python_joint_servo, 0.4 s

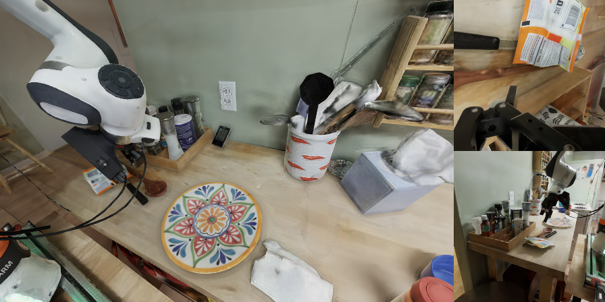R joints -4 -15 -10 -164 57 130 -58, 341 57 122, 11 66 -74, -1 74 67, 88. Camera 110 -494 448, 68 44 -59, 49 -87 -8
arm.servo_j([-0.065, -0.268, -0.172, -2.855, 0.997, 2.263, -1.015])
arm.gripper.move(0.088)

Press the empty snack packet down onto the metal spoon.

arm.servo_j([0.105, -0.130, -0.039, -2.809, 1.375, 2.449, -1.068])
